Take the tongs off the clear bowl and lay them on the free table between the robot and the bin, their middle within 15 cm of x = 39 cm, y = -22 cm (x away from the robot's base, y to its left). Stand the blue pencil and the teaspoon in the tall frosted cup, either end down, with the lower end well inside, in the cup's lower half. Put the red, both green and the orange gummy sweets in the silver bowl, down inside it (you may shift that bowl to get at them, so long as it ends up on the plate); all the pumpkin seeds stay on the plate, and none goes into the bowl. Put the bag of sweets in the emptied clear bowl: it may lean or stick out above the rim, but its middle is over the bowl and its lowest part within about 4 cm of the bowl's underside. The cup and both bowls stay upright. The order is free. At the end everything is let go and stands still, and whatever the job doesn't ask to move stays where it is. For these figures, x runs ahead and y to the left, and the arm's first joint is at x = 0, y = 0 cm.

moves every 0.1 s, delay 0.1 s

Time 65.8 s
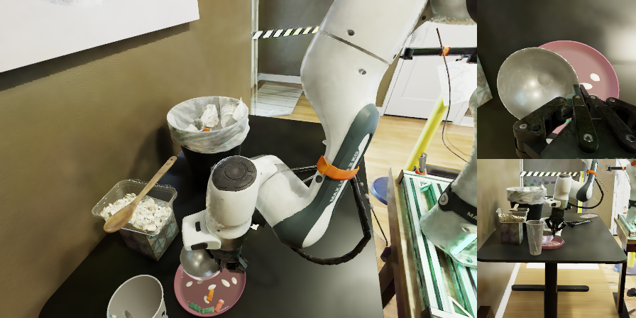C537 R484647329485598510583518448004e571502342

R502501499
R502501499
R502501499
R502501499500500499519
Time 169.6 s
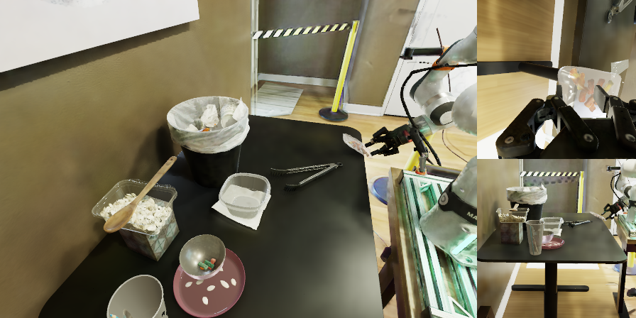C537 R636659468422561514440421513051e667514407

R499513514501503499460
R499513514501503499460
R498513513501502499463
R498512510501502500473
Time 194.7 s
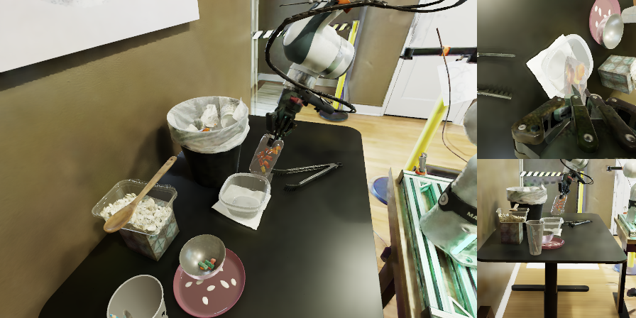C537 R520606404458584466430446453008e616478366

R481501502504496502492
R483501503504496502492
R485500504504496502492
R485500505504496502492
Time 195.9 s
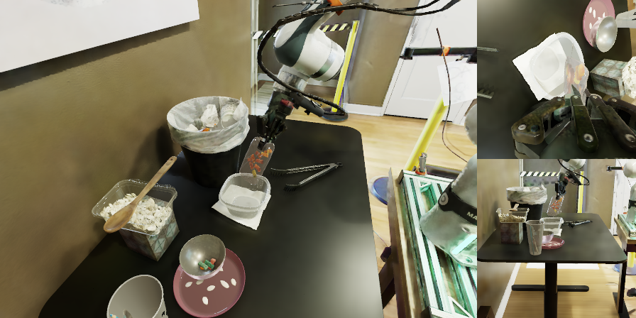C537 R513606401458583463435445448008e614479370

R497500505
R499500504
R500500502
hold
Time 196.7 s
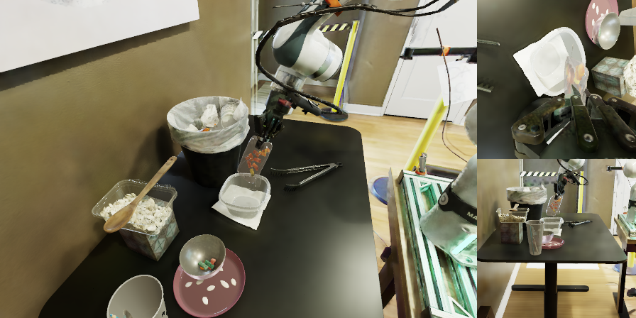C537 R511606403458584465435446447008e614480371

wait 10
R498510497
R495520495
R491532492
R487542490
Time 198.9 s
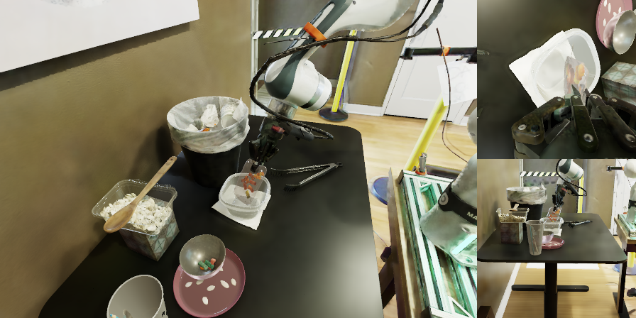C537 R507626397459583463434445448008e608490386

R495516504
R496517504
R496515504
R496514503503499501492
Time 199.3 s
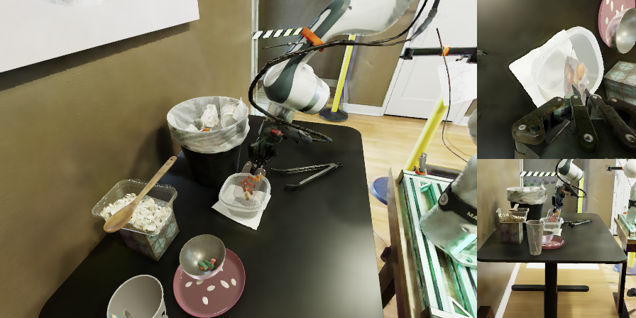C537 R506628397459583463434445449008e607491388

R496512503503499501492
R497511503503499501492
R497511503
R497510503502499501527
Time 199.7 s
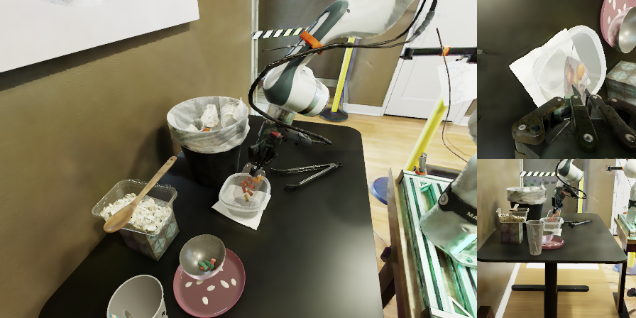C537 R506629397458583464434445448008e606492389

R497509502502499501527
R497508503502499501526
R497508503502499500516
R497508503502499500507
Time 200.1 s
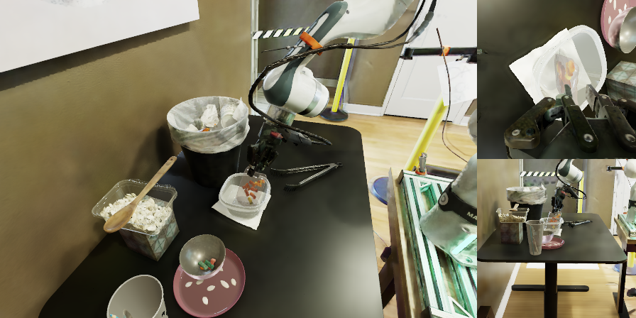C537 R506630397458583464435445448036e606493390

R498507502
R498505501
R499503500
hold
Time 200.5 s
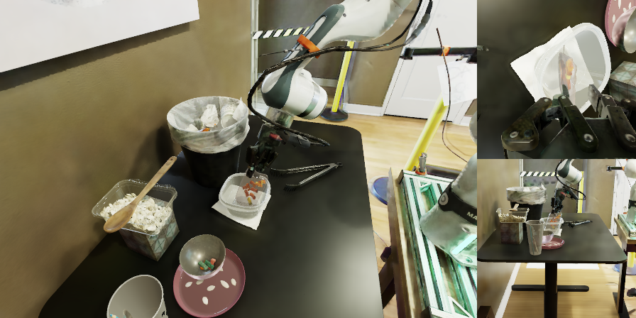C537 R506632397459584465435446447035e605493390

hold
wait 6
R505490503
R509482506
R515470508501500499540
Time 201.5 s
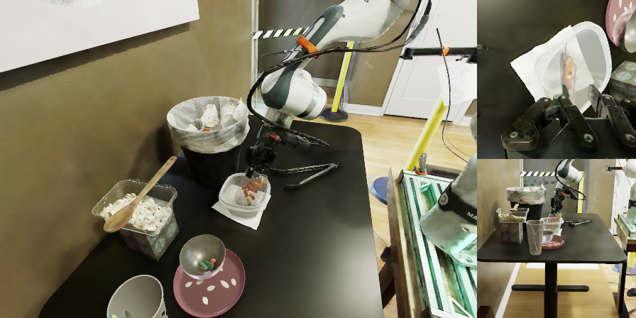C537 R505632398458584465435446447035e605493390

R522460507502500497540
R531448503505499492540
R540440498508500487540
R546436494511500483531
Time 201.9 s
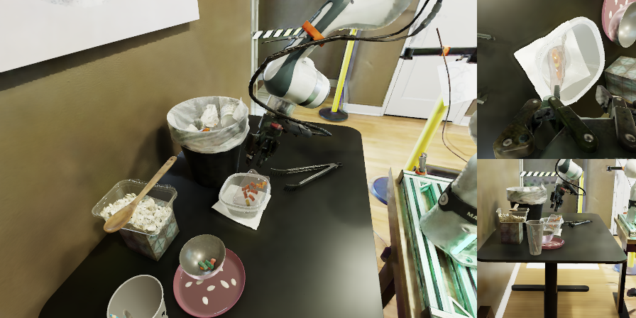C537 R507622402459585468435447445062e608488383

R551436493513500481522
R549447493513501482513
R546458494511501483500
R539476495508501487500
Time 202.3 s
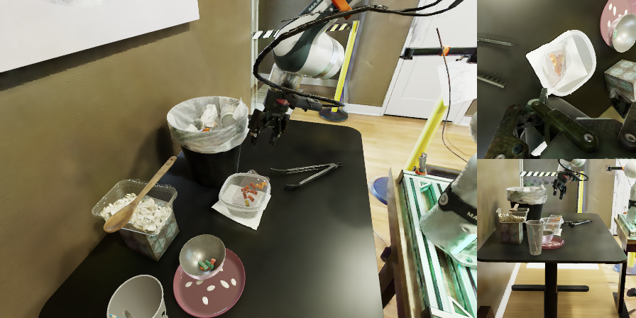C537 R514604401469592476430461440089e614478363

R531491497504501490500
R525501499502502493500
R521505499501501494500
R518506499500501494500
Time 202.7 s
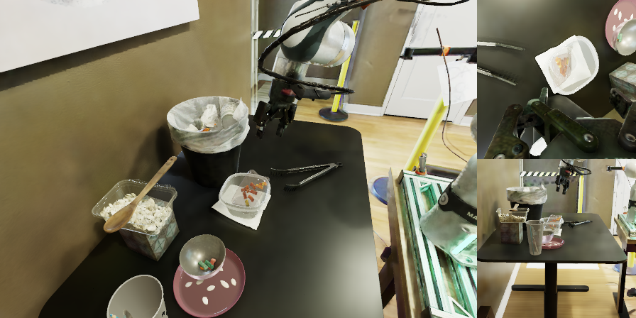C537 R519598400474595481428468439089e617475353

R516504499500501495500
R513502499500501496500
R509500499501500497500
R505499499
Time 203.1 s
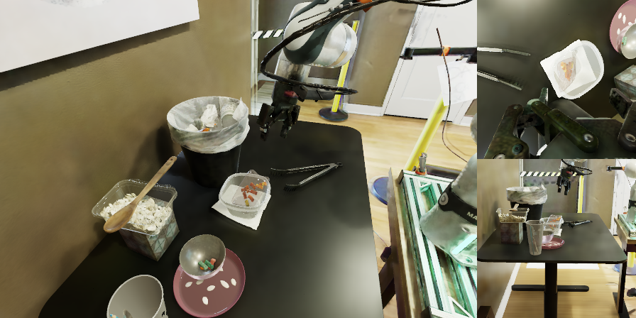C537 R522600400477596481426471439089e617475352

R502499500
hold
hold
hold
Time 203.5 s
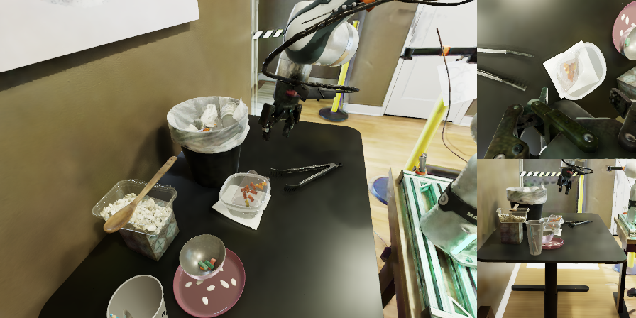C537 R523599400478596482426472439089e617475351

hold
hold
hold
hold
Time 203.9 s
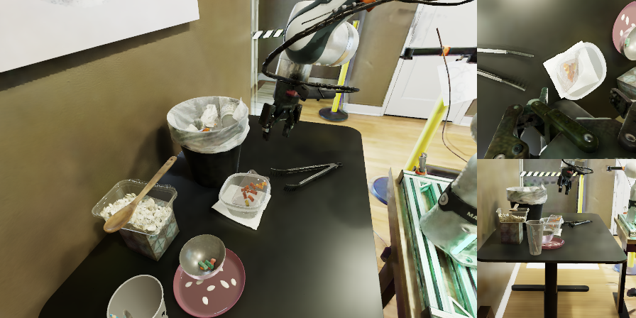C537 R523599400479596482426472439089e617475351

hold
hold
hold
hold
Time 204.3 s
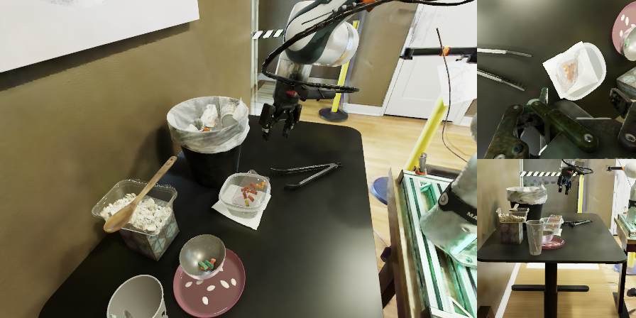C537 R523599400479596482426472439089e617475351

hold
hold
hold
hold
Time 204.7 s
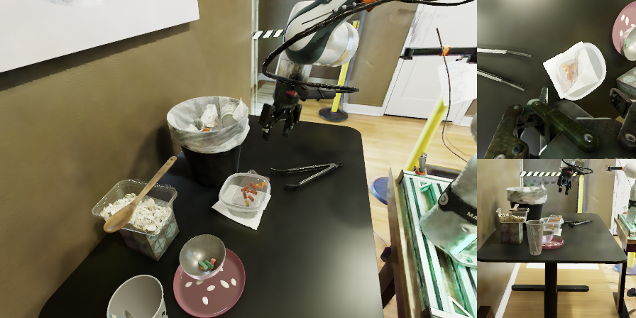C537 R523599400479596482426472439089e617475351

done
